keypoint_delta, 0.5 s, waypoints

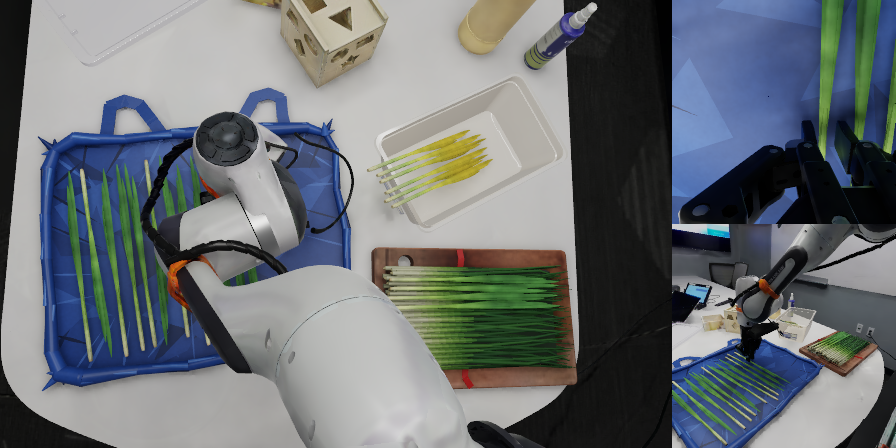R -46 827 176, 1 100 -1, -99 1 -17, 21. Camera 853, 15 97 17, 99 -15 0

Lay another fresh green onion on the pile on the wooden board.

R500511502494500501503500502
